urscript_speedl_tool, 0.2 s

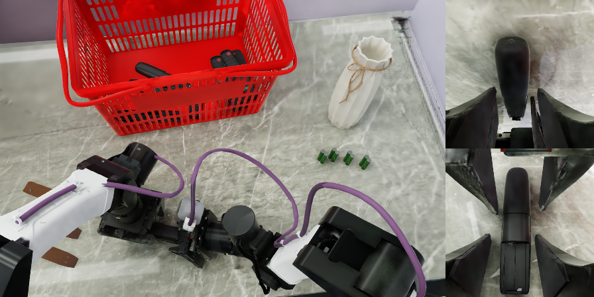R -99 852 219, -93 31 22, 23 1 97, 54. L -147 844 235, 0 100 1, 24 -1 97, 55. Camera 870, 0 90 44, 100 0 0

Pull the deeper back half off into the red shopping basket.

speedl(in_tool([-0.024, 0.003, 0.008, 0.00, 0.04, 0.01]), a=5) # right
rq_move(107) # right
speedl(in_tool([0.000, -0.002, 0.001, 0.00, 0.00, 0.00]), a=5) # left
rq_move(105) # left
